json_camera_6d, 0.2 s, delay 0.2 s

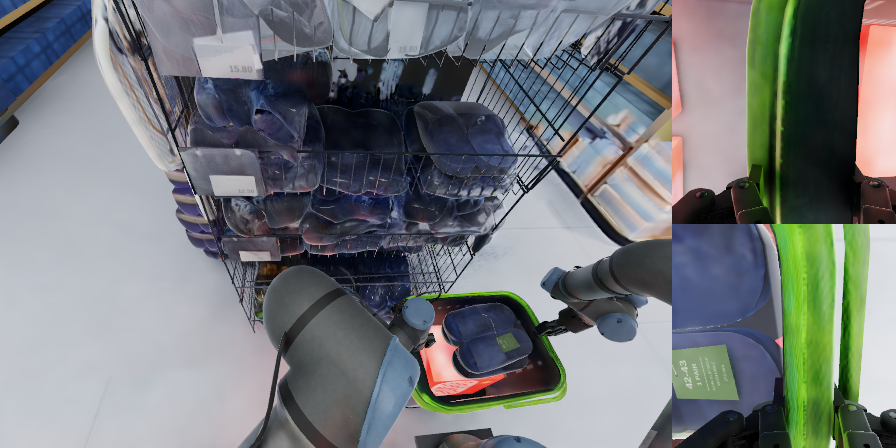R 681 380 1045, -42 62 67, 90 17 40, 27. L 231 399 973, 11 61 78, 99 -17 0, 51. Camera 1399, 7 -63 -77
{"right": {"position": [0.681, 0.380, 1.045], "rotation": [-0.135, -0.770, 0.624, 0.899, 0.169, 0.403], "gripper": 0.027}, "left": {"position": [0.231, 0.399, 0.973], "rotation": [-0.129, -0.773, 0.622, 0.986, -0.168, -0.005], "gripper": 0.051}}

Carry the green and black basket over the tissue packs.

{"right": {"position": [0.682, 0.384, 1.050], "rotation": [-0.125, -0.776, 0.618, 0.900, 0.173, 0.399], "gripper": 0.015}, "left": {"position": [0.232, 0.398, 0.981], "rotation": [-0.119, -0.772, 0.624, 0.986, -0.167, -0.018], "gripper": 0.038}}
